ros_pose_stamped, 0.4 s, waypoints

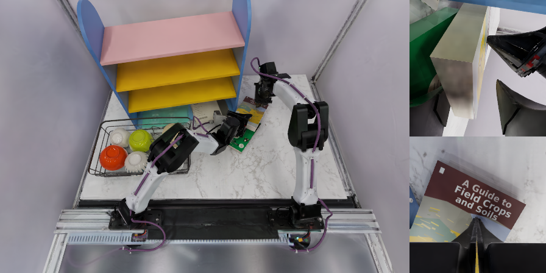R 529 -220 56, 46 5 -89, -6 -99 -9, 0. L 431 -159 57, 82 -46 -34, 30 -17 94, 57. Camera -109 14 859, 50 3 -87, 0 -100 -3
right_pose: {position: {x: 0.5293, y: -0.2205, z: 0.0563}, orientation: {x: -0.970, y: 0.040, z: -0.235, w: 0.037}}
right_gripper: {position: 0.0000}
left_pose: {position: {x: 0.4311, y: -0.1590, z: 0.0570}, orientation: {x: 0.706, y: 0.416, z: 0.290, w: 0.494}}
left_gripper: {position: 0.0574}

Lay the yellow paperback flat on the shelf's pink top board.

right_pose: {position: {x: 0.5149, y: -0.2146, z: 0.0496}, orientation: {x: -0.976, y: 0.036, z: -0.208, w: 0.042}}
left_pose: {position: {x: 0.4346, y: -0.1565, z: 0.0565}, orientation: {x: 0.705, y: 0.418, z: 0.292, w: 0.492}}
left_gripper: {position: 0.0572}
